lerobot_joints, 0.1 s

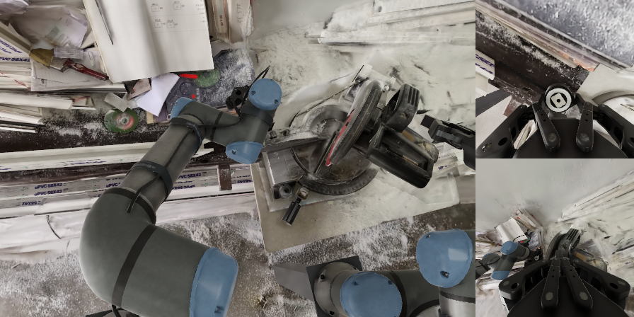R joints -100 -47 -125 -54 103 15, 329 -443 430, 70 10 -70, -20 -92 -34, 0. L joints -123 -126 -90 -53 93 -60, 501 -154 29, 4 3 -100, 45 -89 -1, 68. Camera 168 5 1023, 26 -10 -96, -20 -98 5
{"right_j1.pos": -100.2, "right_j2.pos": -46.7, "right_j3.pos": -125.1, "right_j4.pos": -54.0, "right_j5.pos": 103.0, "right_j6.pos": 14.6, "right_grip.pos": 0, "left_j1.pos": -122.6, "left_j2.pos": -126.2, "left_j3.pos": -90.1, "left_j4.pos": -52.6, "left_j5.pos": 92.9, "left_j6.pos": -60.1, "left_grip.pos": 77}

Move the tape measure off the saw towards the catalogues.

{"right_j1.pos": -107.0, "right_j2.pos": -46.5, "right_j3.pos": -127.5, "right_j4.pos": -49.1, "right_j5.pos": 108.8, "right_j6.pos": 14.9, "right_grip.pos": 0, "left_j1.pos": -121.2, "left_j2.pos": -125.5, "left_j3.pos": -91.3, "left_j4.pos": -51.9, "left_j5.pos": 92.8, "left_j6.pos": -54.7, "left_grip.pos": 31}
